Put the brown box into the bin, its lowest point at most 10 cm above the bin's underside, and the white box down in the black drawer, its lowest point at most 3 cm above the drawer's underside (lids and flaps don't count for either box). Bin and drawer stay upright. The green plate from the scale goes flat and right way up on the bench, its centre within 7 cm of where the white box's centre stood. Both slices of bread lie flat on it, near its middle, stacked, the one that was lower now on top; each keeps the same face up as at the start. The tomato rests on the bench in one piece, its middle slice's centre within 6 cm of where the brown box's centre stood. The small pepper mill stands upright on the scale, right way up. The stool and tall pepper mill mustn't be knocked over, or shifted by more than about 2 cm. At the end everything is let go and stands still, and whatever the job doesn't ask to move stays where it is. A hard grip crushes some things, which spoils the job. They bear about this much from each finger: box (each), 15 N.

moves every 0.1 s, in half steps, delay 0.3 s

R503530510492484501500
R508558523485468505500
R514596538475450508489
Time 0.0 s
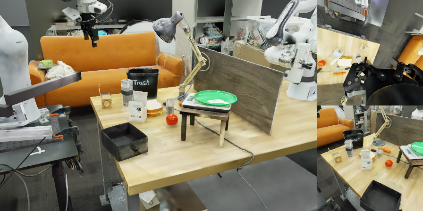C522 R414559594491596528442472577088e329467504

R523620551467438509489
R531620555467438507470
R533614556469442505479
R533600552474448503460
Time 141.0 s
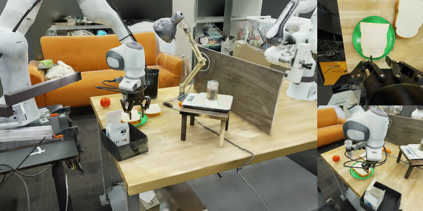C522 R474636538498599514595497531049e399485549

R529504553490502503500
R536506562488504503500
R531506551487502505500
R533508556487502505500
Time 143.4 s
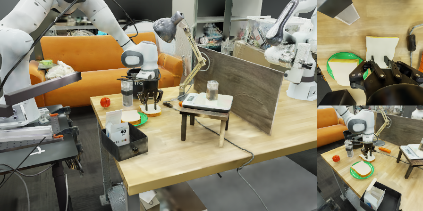C522 R491643577502600500595498530044e399503571

R500510500
R500510500
R498510498
R498508498
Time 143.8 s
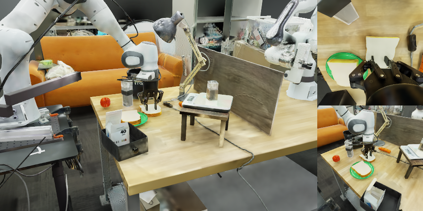C522 R491643577502600499595498530044e399503572

R498506498
R498506498
R498506498
R498504498
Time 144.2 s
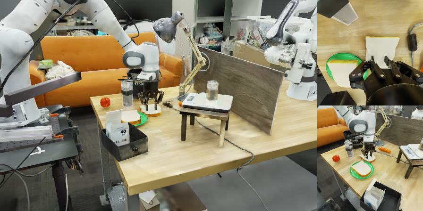C522 R491644577500600500596500528044e400504571

R498504498
R498504498
R501504508
R504504517
R504504517
R504504521
R504506521
R504506522
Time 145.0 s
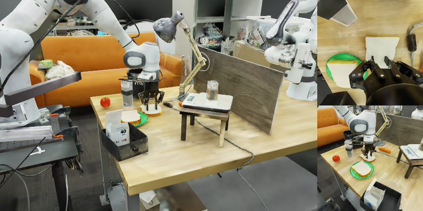C522 R492644578500600501596500528044e401505571

R502506518
R502506520
R502506520
R500506518
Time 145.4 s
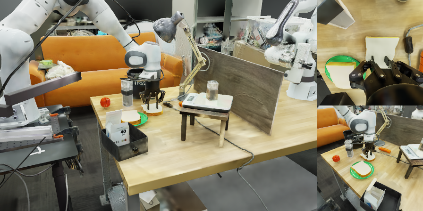C522 R493643581500600501596500528044e401506572

R499506514
R495506510
R493506505
R493504505
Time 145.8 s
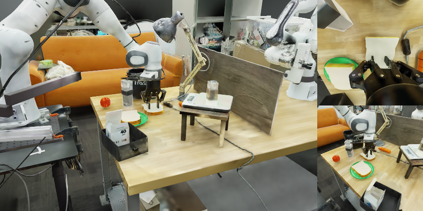C522 R494644583500600501596500528044e401507572

R493504505
R493504505
R493504505
R493504505
R494480503500498500500
R494458501502498500500
R497448490523498506522
R498438476547498515522
R502440464562496518534
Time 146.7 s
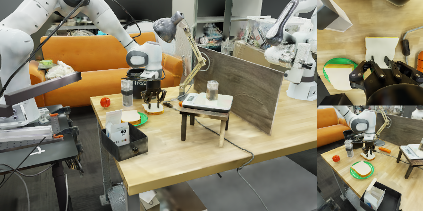C522 R495644583500600501596500528044e402507571

R504442458568496519525
R505448468559496512522
R501458488548496507512
R493470509530494503505
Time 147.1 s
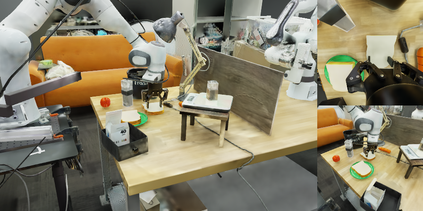C522 R495641580492598519596502527072e406504563

R488478521516494500500
R487484525508496497500
R488484521504496496500
R491484511
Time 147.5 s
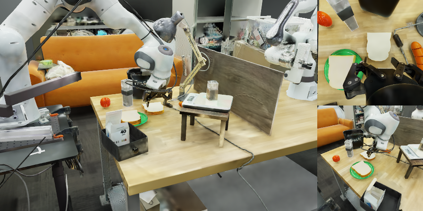C522 R497636574487591540596502527088e413502551

R492484503
R492486501
R490488499
R490494495
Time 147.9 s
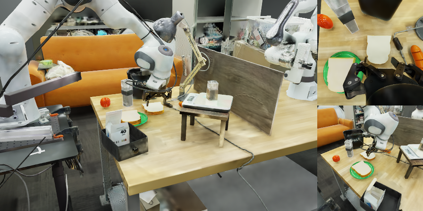C522 R497636577486590542596501528088e413502551

R493496493
R497500494
R498502496
hold
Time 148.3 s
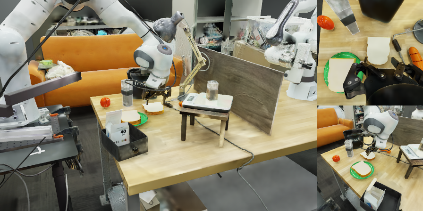C522 R496634577487590542596500529088e412500551

R504504500
R504502500
R506502501
R504502500
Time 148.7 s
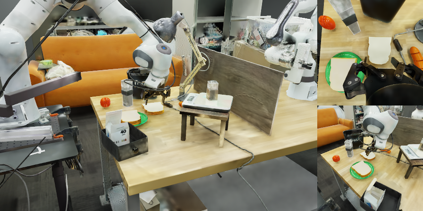C522 R495634577487590542596500529088e412500551

R504502500
hold
hold
hold
R506512499
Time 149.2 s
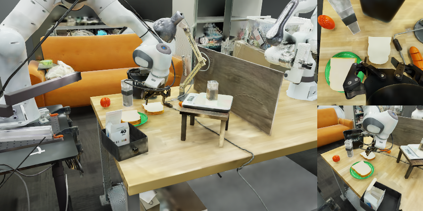C522 R495634577487590542596500529088e412500551

R508524499500502500500
R510538497
R510550497
R510548499
R512546501
R514542503
R516536506
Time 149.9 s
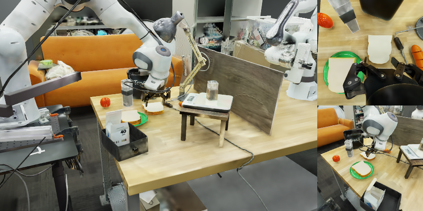C522 R495637576488590542596500528088e412501551

R516534506
R514528503
R514526503
R514528503
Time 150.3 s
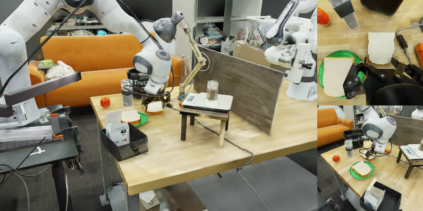C522 R495642576488590541596500528088e414504552

R514526503
R514522503
R512518503
R512516503
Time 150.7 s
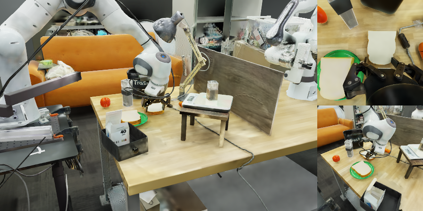C522 R495644576488591541596500528088e415506553

R512514503
R510514503
R506510503
R502506502
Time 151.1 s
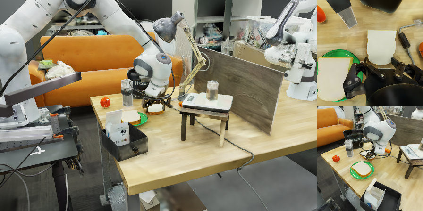C522 R496646576488590541596500528088e415507552

hold
hold
R498496500
R498496500
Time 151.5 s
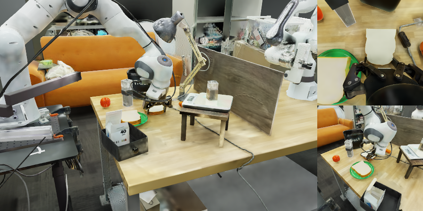C522 R497647576488590542596500528088e417509551

R498496498
R498496498
R498496498
R498496498
R498496498
R498496498
R498496498
R498496498
R498496498
R498496498
R498496500
R496496500
R496498500
R496498500
R496498500
R496498500
R494500499500502502467
R494500499500502502467
R494500499500502502470
R496502502500500502474
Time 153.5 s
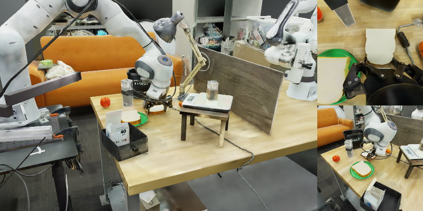C522 R498647576488590542596499528087e417509551

R496502502500500502474
R498502502500500502474
hold
hold
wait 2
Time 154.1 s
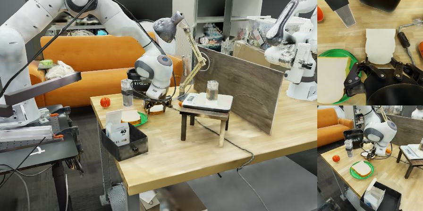C522 R497647576488590542596500528082e417508551

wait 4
R498472496
R495444491
R481430472
R462424454
R448428440502498498490
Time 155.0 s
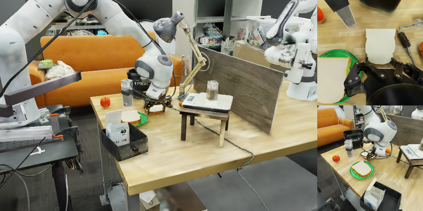C522 R497647576487590542596501528081e417508551

R435444431
R429456427502494498490
R425466424502492498490
R445474446504494496490
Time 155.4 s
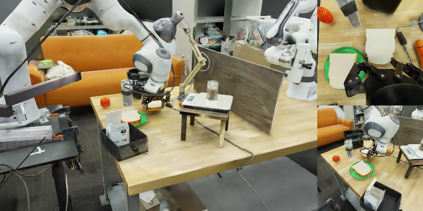C522 R494638570487590541596501527081e413501549

R447478446504494496490
R448478440505494494490
R445480430503492494490
R459480444503494494490
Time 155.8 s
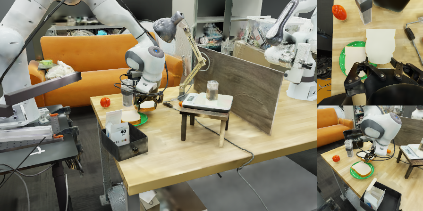C522 R485635559485590540596503529081e409493546

R460480442503494492490
R461480444503494492490
R462482442503494492490
R467482446503496492490
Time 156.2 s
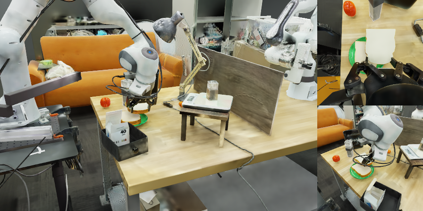C522 R477634551484590541595504530081e407490543

R476492457501496492490
R485500468501496492490
R492508475501496490490
R498510480501496490490
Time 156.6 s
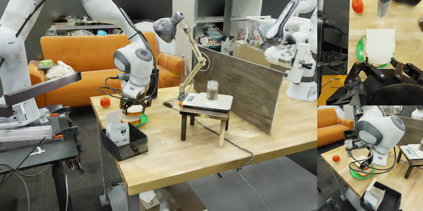C522 R470634543483589541595504532081e405487540

R506508482501496490490
R511510489501498490490
R515514491499500490490
R517520494499500490490
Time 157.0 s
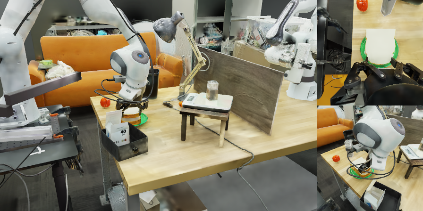C522 R467635540482589541594504533081e405486539

R519524496501500490490
R521520496501500490490
R522516496501500490490
R524512496501500490490
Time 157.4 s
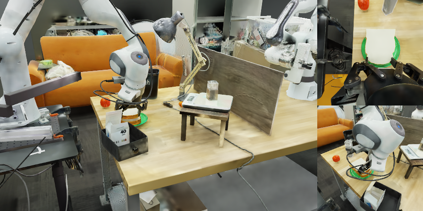C522 R466636539481589541594504533081e405487539

R526508497501500488490
R526508497501500488490
R521506496501500492490
R514504497500500496514
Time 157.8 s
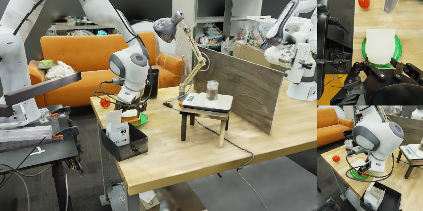C522 R465637539481589541594504534081e406487539

R510502499500500498507
R506502501500500498507
hold
hold
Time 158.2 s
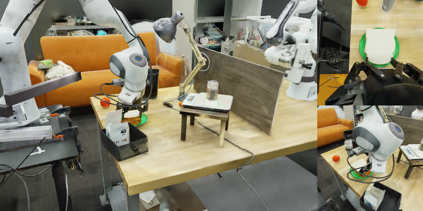C522 R468638539485590541594500533084e406488538

hold
hold
hold
hold
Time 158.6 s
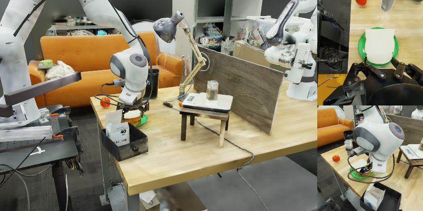C522 R469638539486590541594500534088e407488538

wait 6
R501500494
R503502486
R506492479
R509482471
R509448467
R507416469
R500380480
R493352493
R485352505503500506500
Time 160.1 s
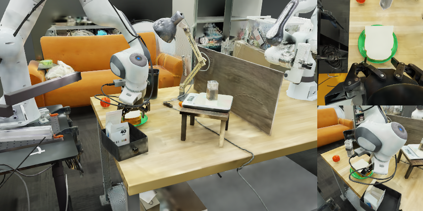C522 R470637535487591540594499533088e406487537

R477362510503500506500
R469406511501502506500
R465444509501502508500
R465472507501500508500
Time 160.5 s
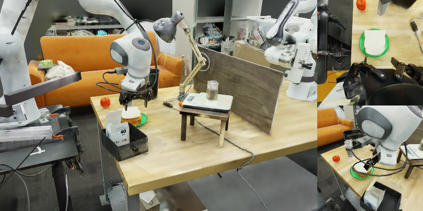C522 R474620532488591541594497534088e399480533

R468486503499500510500
R472490501499500510500
R474488501499500508500
R482486502
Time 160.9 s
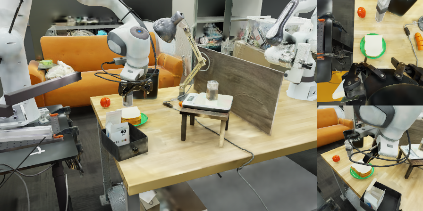C522 R473612533489590542594496533088e393475531

R488486501
R494488501
R496494500
hold
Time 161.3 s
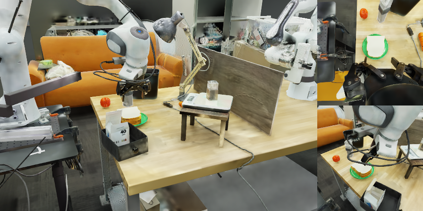C522 R471612533486590541594499533088e392475531

hold
hold
R504502500
R504502500
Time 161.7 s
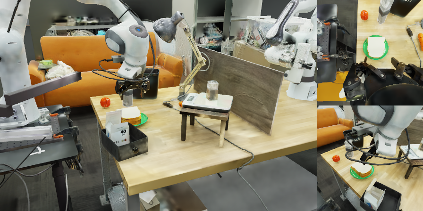C522 R470610533486590542594500533088e391474530

R504502500
R504502500
R504502500
R504502500
R504502498
R504502498
R504502498
R504502498
R504502498
R504502498
R502502498
R502504498
R502504498
R502504498
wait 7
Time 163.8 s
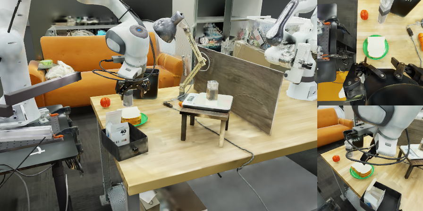C522 R470611533485590541594500533088e391474530

hold
hold
